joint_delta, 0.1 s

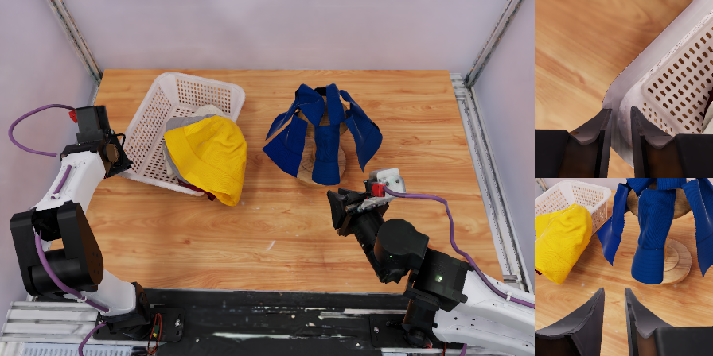R joints 66 38 33 -1 43 14, 208 -114 261, 92 38 -9, 36 -91 -17, 19. L joints 12 88 59 -25 -10 -14, 359 404 99, 53 28 -80, 49 -87 2, 16. Camera -161 -6 962, 50 3 -87, 3 -100 -2

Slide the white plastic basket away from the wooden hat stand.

R500500500500500500501 L499498496499491506494
